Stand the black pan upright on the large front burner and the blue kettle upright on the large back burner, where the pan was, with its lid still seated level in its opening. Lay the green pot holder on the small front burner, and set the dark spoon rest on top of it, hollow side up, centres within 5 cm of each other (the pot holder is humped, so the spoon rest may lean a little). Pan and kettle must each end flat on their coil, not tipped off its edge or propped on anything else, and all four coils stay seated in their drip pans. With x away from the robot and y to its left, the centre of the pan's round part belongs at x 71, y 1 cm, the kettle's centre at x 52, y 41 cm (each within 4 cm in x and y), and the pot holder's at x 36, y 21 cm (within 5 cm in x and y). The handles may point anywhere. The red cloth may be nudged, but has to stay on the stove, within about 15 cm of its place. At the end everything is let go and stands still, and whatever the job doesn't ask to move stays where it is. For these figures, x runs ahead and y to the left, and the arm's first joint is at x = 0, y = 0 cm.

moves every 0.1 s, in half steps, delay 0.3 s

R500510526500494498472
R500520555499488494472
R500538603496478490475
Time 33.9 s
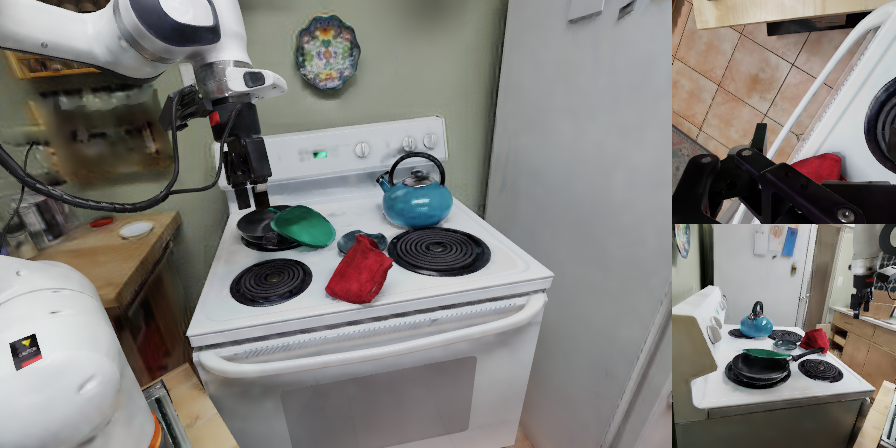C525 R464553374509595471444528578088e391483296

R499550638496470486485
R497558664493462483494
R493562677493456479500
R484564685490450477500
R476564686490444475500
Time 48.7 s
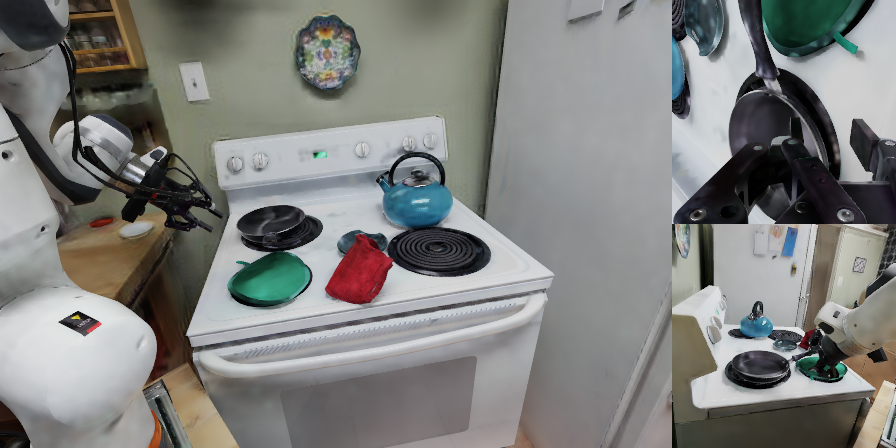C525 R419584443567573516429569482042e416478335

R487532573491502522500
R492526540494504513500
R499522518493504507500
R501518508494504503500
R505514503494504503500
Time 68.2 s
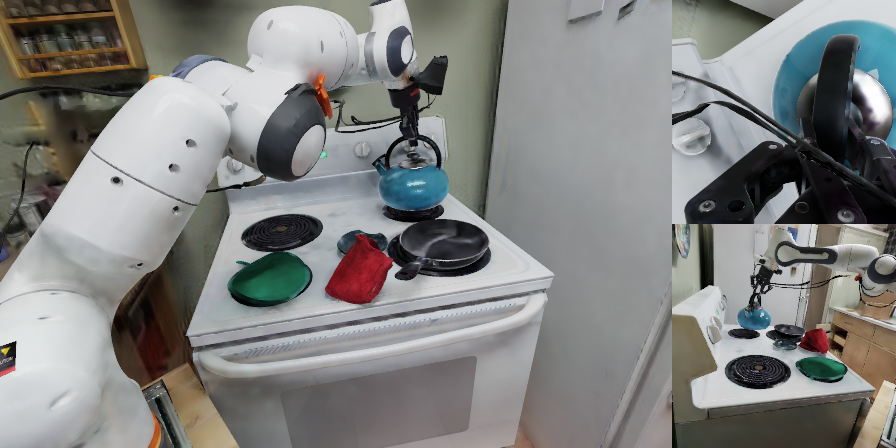C525 R552554484525591532468539414026e472513362

hold
R473502496
R446504494
R401504491
R369500488
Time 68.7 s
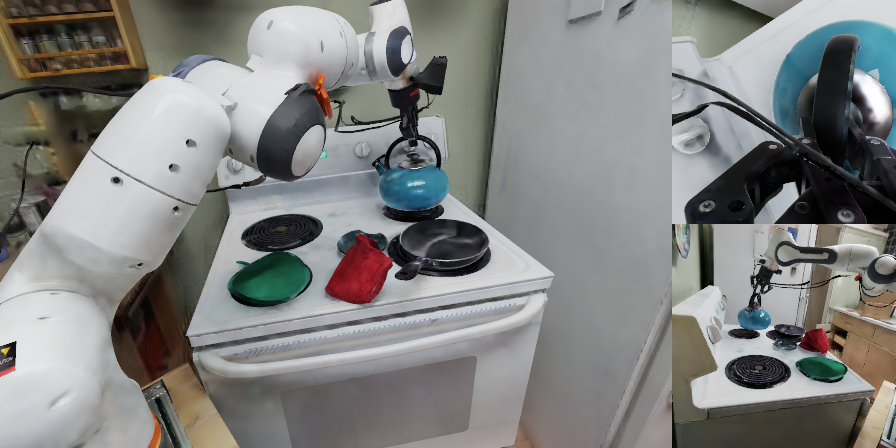C525 R552554484525592531469538413026e471512362

R341500480
R329502470500506500490
R328506462500508500490
R333508457500508498490
R339508456502510498490
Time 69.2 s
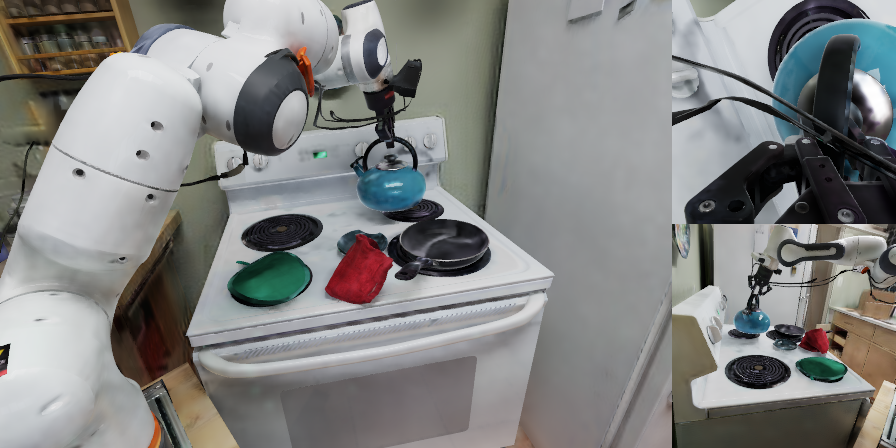C525 R529554487523592532472538412026e464501356

R344506458504510497490
R346502461504510497490
R348498463504508497490
R349494467506508497490
R350490473506508497490
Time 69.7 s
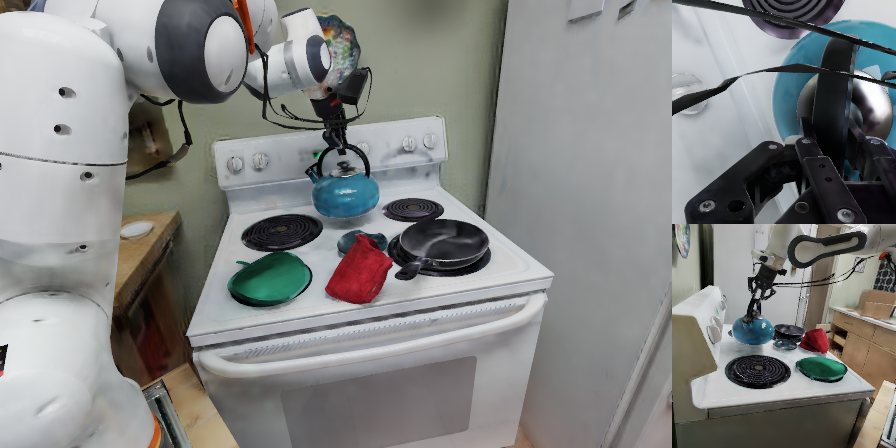C525 R499556484523592531472537411026e451489349

R353488476508510497490
R355486480508510497490
R380494484508508499490
R403502489508508499490
R444512492510508498490
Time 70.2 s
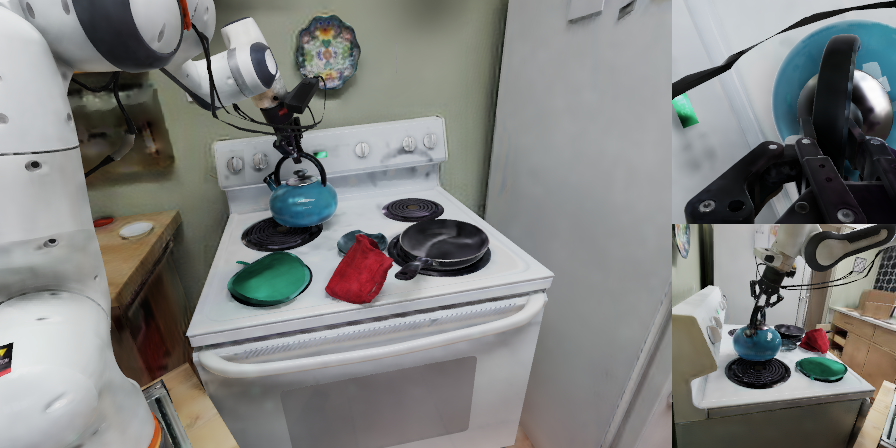C525 R465558480524593529471535411026e437482343

R475520498510508500490
R498516502510506498490
R511510504510506498490
R514500510510506496490
R514498510510506496490
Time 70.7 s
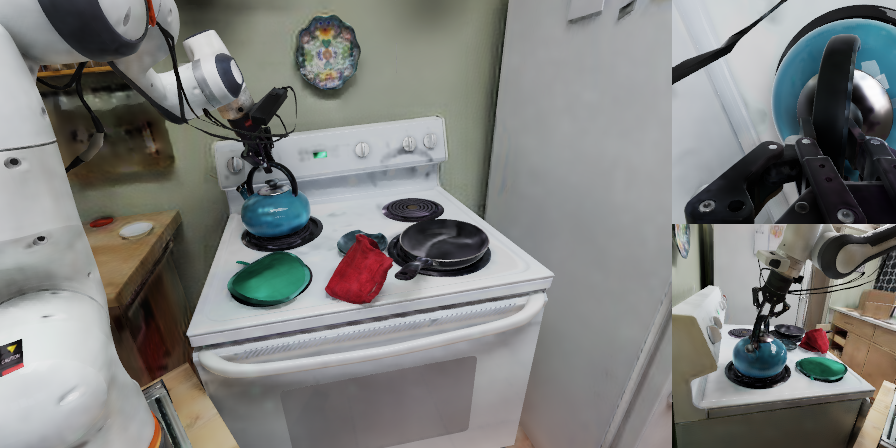C525 R451563477523593529471535411026e431480341

R513498508508506497490
R513498508508506499490
R511498506506504499490
R511500506506504499490
R511500506506504499540
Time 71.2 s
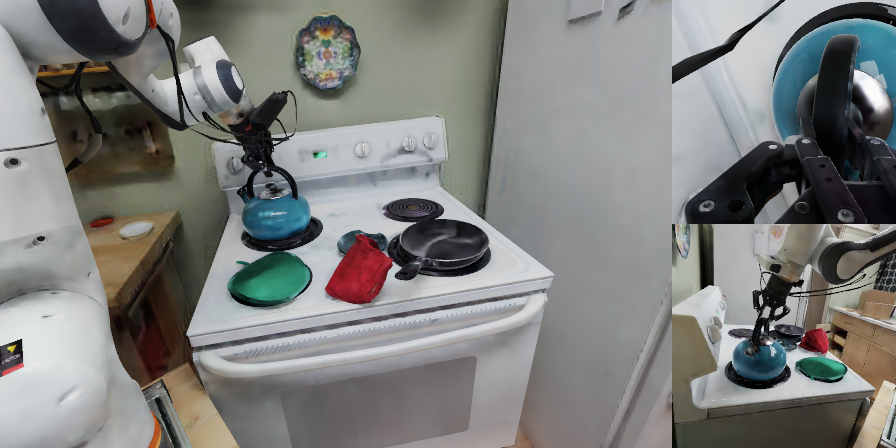C525 R451565477524592530470536412026e431480341

R511500506506504499540
R511500506506504499540
R506504501502504498540
R499508496500502500532
R495510495498500500523
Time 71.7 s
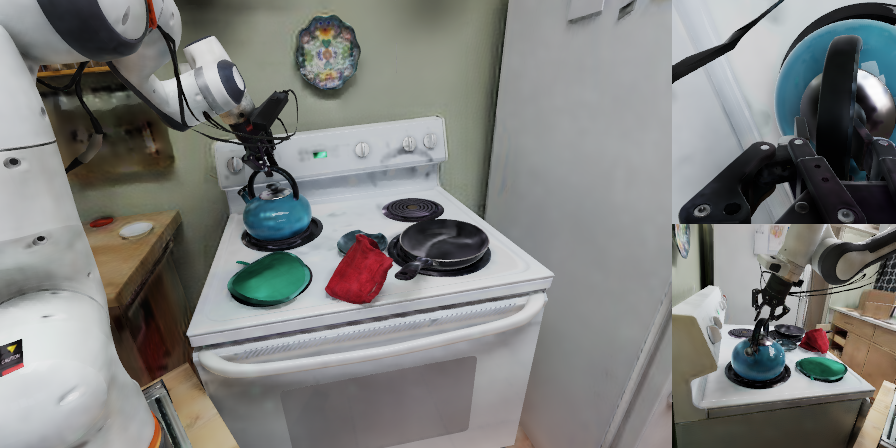C525 R452564479524591533469539413043e431480341

R495510495498500500515
R495508495498500500506
R497506496
hold
hold
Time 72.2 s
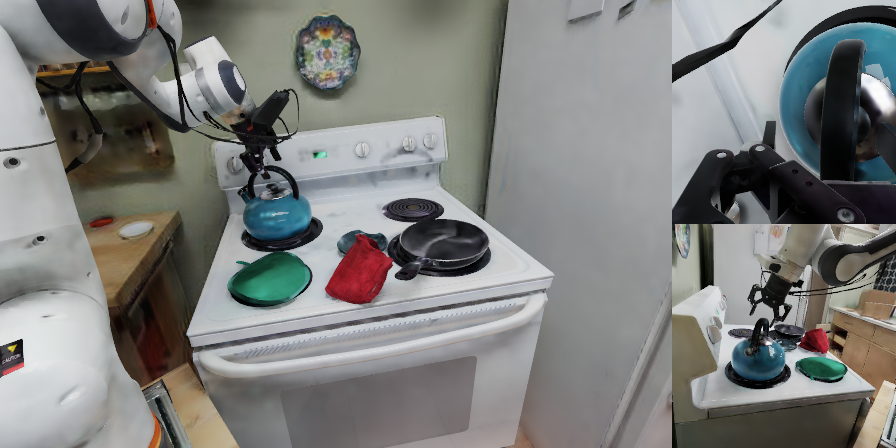C525 R452565479525591532469539414076e431480341

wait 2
R493476493
R488454486
R486430472502506500500
R485416458502512500500
R521456426504532497460
R557502400508550497460
